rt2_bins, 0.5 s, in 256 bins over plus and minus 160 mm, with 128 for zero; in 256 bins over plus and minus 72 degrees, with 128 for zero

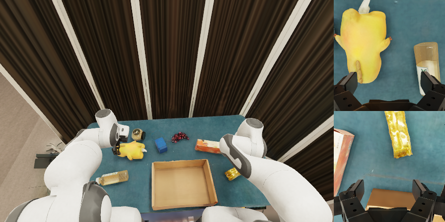R 333 -360 230, -1 0 -100, -98 -19 1, 67. L 402 311 221, 0 -1 -100, -100 -2 0, 85. Camera -75 12 1107, 66 1 -75, 0 -100 -1

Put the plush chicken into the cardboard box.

0 130 82 96 129 127 138 54 161 155 94 128 128 128 0
